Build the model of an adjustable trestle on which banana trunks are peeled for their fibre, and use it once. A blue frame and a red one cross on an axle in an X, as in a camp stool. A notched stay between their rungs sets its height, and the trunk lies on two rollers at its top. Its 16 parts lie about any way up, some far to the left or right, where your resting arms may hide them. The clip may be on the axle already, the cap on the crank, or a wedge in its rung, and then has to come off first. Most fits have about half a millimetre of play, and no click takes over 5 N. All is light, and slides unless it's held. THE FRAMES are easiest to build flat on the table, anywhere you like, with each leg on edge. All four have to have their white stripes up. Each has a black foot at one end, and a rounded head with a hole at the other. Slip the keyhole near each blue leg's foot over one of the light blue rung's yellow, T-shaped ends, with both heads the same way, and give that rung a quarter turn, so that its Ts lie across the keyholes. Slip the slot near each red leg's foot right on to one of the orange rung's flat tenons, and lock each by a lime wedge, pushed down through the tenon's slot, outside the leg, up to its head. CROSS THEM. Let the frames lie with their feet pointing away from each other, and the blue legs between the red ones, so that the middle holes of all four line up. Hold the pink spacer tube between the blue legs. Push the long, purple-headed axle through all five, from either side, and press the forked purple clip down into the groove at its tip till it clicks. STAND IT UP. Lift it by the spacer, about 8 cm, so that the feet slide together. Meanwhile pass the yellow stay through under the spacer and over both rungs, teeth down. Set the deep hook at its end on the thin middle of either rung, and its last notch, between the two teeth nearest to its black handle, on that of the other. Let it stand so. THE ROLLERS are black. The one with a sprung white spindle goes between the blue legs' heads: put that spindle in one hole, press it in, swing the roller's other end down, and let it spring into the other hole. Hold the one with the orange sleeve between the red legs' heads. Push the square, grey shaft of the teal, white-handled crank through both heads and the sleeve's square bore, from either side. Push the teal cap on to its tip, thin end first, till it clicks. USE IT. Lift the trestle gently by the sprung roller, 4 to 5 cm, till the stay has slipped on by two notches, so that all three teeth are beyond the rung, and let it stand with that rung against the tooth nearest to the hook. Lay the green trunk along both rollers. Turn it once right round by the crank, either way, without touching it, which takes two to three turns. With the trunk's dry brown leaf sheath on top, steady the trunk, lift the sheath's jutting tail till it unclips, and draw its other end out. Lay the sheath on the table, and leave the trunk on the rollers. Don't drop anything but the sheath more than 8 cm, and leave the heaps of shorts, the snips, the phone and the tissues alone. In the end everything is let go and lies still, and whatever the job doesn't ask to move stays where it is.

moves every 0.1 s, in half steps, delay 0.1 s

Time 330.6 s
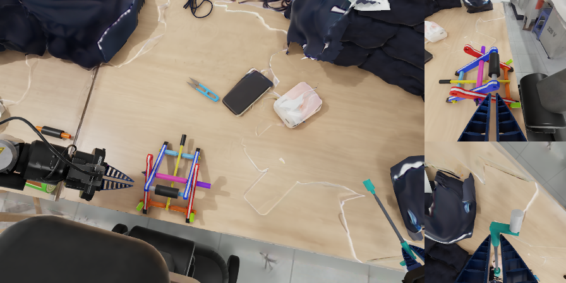C577 R615691229506590544413526458013e573576200 L448693267584552483480500402007e342631241

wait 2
R500500502500498500490e500500500
R499498506501492498490e500500498
R499494513503486493490e499498496
R497490521502478491490e499496494
R494488526504470489490e499496494
R497484533505464485490e498498492
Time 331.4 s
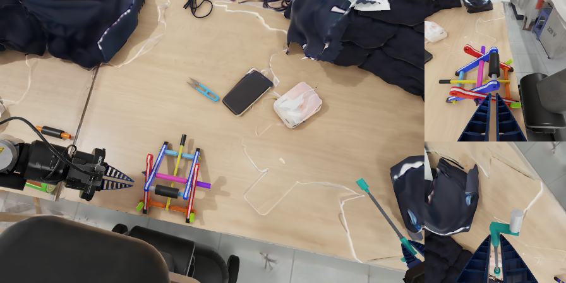C577 R614689232504589546421531447013e573575199 L448693267584552483480500402007e342631241

R496482538506460482490e498498490
R500476545507454478490e498498490
R498474546507450476490e498498490
R499470549508444472490e499498488
R500468551509440469490e499498486
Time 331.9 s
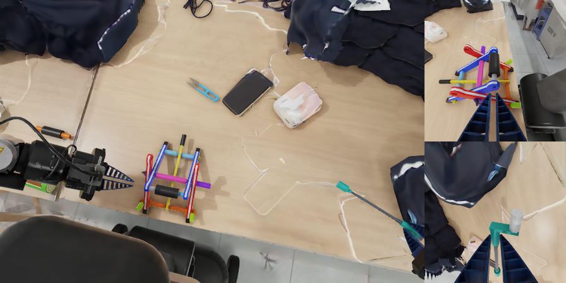C577 R613683243500586552464548420013e572574197 L448693267584552483480500402007e342631241

R504464554510440465490e499498486
R505460556511436460490e499498486
R507456558510434457490e499498486
R509452557512434454490e499500486
R512448559513432452490e498500484
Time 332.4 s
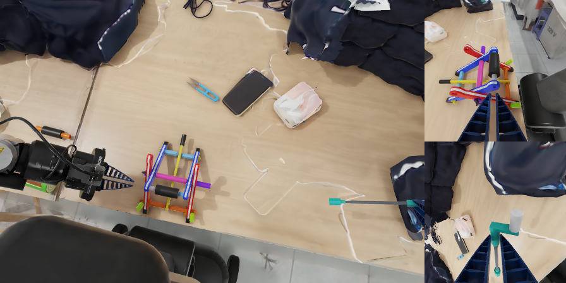C577 R614673257498582558535555424013e572573193 L448693267584552483480500402007e342631241

R514446558511432448490e500502484
R516440560512434444490e498502484
R520434561513434442490e499502486
R523434556511436440490e501504487
R523428556510438438490e501504487
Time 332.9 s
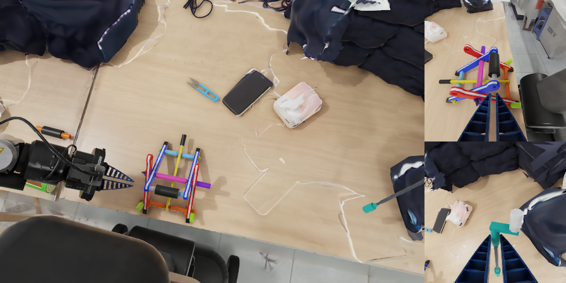C577 R618659270501577564593523470013e572573190 L448693267583552483480500402007e342631241

R524422558512440436490e501504487
R527420555511442434490e501506487
R528418549509446432490e502506489
R527414547509450432490e502506489
R527410545507454435490e502506491
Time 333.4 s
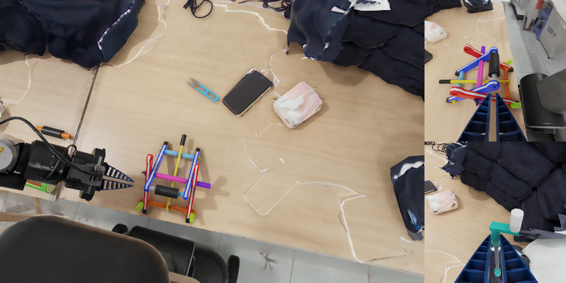C577 R624641282510570571593468519013e572574187 L448693267583552483480500402007e342631241

R526410543505458435490e503508495
R524408540505462435490e503506495
R521408536506464437490e503506495
R521410530504468439490e503506495
R520416524503474442490e501506498
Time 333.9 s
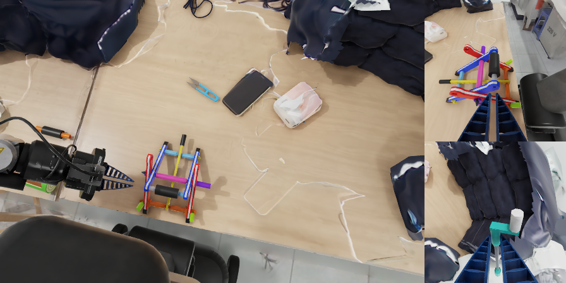C577 R631616292522557579540421546013e572576186 L448693267583552483480500402007e342631241

R517418521502478446490e501506498
R515424519503480450490e502506500
R512428516502482454490e502506500
R512436509501486459490e502504501
R510442508500488465490e502504501
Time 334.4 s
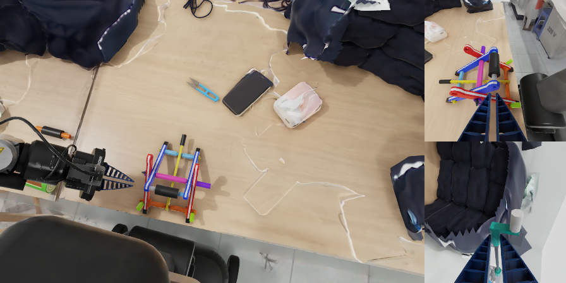C577 R635597295530544584492413549013e572577185 L448693267583552483480500402007e342631241

R510454506500492471490e502504501
R506462507501494477490e502502500
R503472505502496483490e500502500
R503482503502498489490e500502500
R500494502e500500502
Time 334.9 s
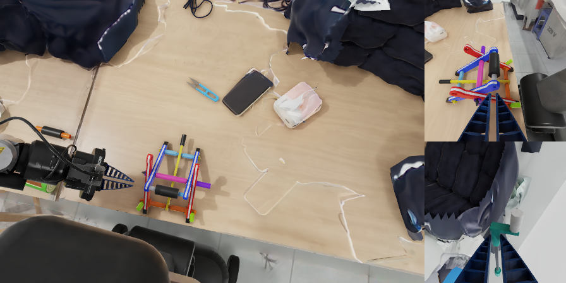C577 R637589296534538586474416548013e573578185 L448693267583552483480500402007e342631241

hold
hold
hold
hold
R494514508496496499490e503502505
R475552526484488493490e508510517
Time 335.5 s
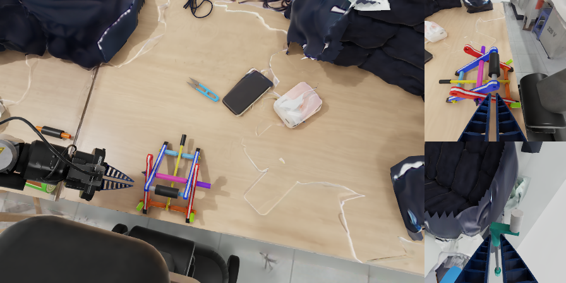C577 R636589297533539586472417548013e573579187 L448693267583552483480500402007e342631241

R445606548470476484490e513520530
R411654566458460477490e518530543
R380692569448446471490e519540557
R354714563445434466490e519552565
R332730545444422462490e518566570
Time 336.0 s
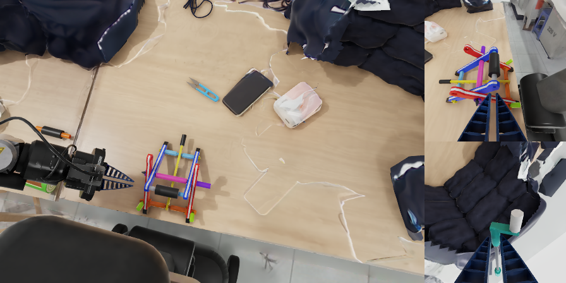C577 R617623310517562577438446557013e576585195 L448693267583552483480500402007e342631241

R316740520446414461490e512580571
R303730499452408462490e506590568
R295706484463402463490e496596564
R294680472472400468490e489600558
R300652462481402470490e479602550
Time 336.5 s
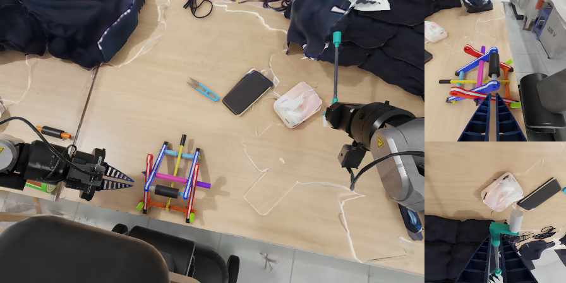C577 R564684311493589546401499487013e577609213 L448693267583552483480500402007e342631241

R310620460492406473490e473600541
R320592460499414480490e468594530
R340566463503426485490e464586523
R364544472507438488490e465574516
R391526480510452491490e468558512
